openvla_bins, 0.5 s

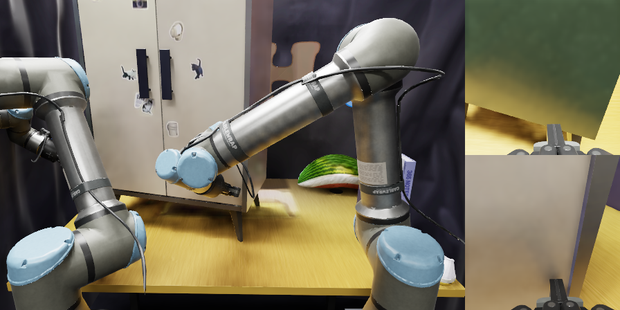R 6 116 1008, 51 29 81, 81 17 -57, 0. L -532 50 1214, 86 47 19, 6 28 -96, 1. Camera 582, 1 -96 -28

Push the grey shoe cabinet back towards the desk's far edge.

125 130 127 128 128 128 1 128 128 128 128 128 128 0
